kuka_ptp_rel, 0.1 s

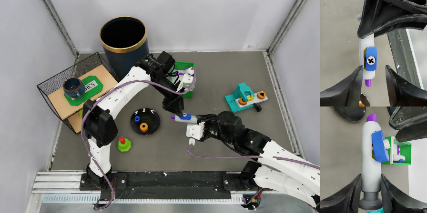R joints 50 46 33 -15 -3 -55, 208 -92 185, 52 72 -47, 72 -6 70, 32. L joints -38 111 109 -73 57 49, 234 -29 230, -41 -75 -53, -90 24 35, 39. Camera -157 31 965, 48 3 -87, 1 -100 -3

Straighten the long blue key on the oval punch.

R: PTP_REL {A1 0.07, A2 0.01, A3 0.04, A4 -0.04, A5 0.07, A6 0.03}
R: GRIP(0.0)
L: PTP_REL {A1 -0.05, A2 -0.15, A3 -0.57, A4 0.64, A5 -0.08, A6 -0.29}
L: GRIP(40.4)
